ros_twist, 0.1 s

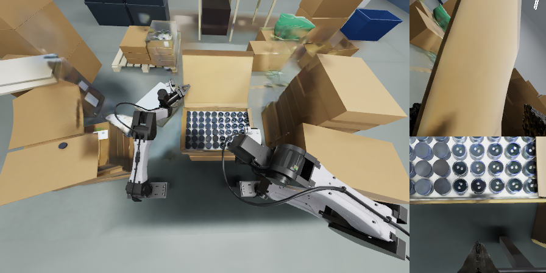R 168 -168 267, 43 -1 -90, -2 -100 1, 0. L 647 104 109, 64 -76 5, -44 -31 84, 78. Camera 57 -1 752, 34 -1 -94, -2 -100 1

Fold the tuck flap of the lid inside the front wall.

right_twist: {linear: {x: 0.000, y: 0.000, z: 0.000}, angular: {x: 0.00, y: 0.00, z: 0.00}}
right_gripper: {position: 0.000}
left_twist: {linear: {x: -0.063, y: 0.003, z: -0.039}, angular: {x: 0.32, y: -0.09, z: 0.06}}
left_gripper: {position: 0.079}
